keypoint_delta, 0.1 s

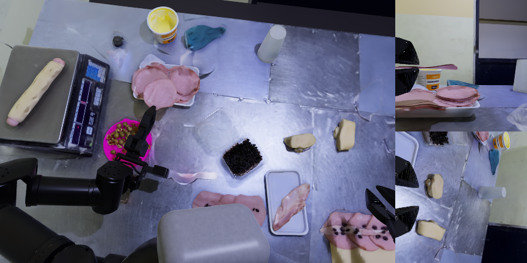R 471 751 52, -23 57 79, 96 1 27, 27. L -150 878 333, 35 2 94, -1 100 -2, 4. Camera 991, 0 96 28, 100 0 0

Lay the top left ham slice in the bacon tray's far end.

R500500500504500501495500499 L520508456525495490525504489
